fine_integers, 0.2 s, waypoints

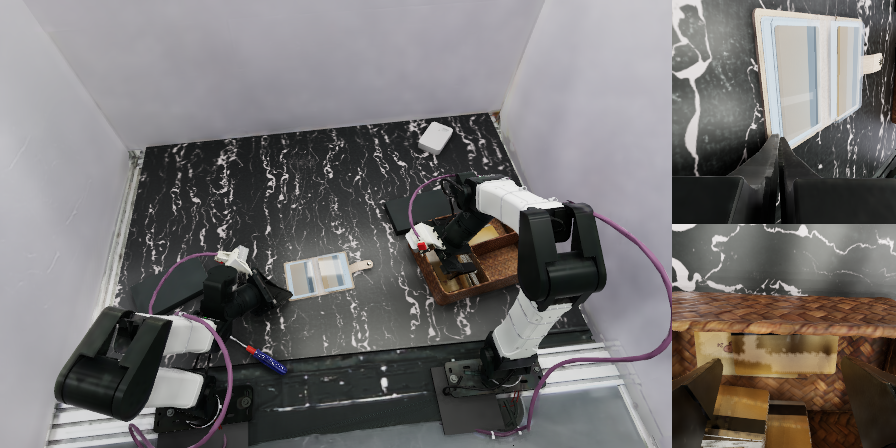R 266 -248 40, -13 47 -87, 96 26 0, 90. L 234 129 17, 59 -61 -53, 0 -66 75, 0. Camera -143 26 891, 54 -4 -84, -10 -99 -2
26645,-24766,3971,-16420,-21502,-4199,9020,23376,12867,1722,21960,3268,7201,0

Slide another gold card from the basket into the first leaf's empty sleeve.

26689,-24894,4019,-16556,-21541,-4197,9080,22703,13496,481,22508,3473,6896,0
